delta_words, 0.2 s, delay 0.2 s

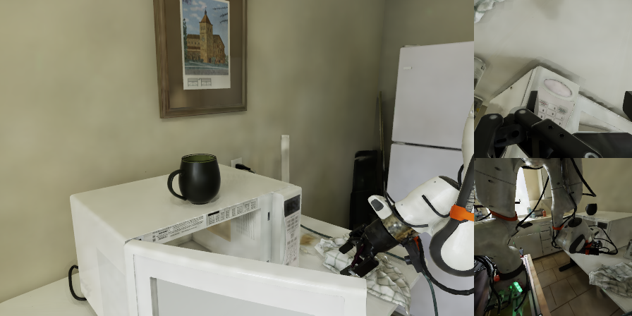R 281 473 802, -58 74 32, -24 22 -94, 88. Camera 595, 0 22 98, 100 1 0

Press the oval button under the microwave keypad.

R left 1 down 2 tipaway 0 close 1
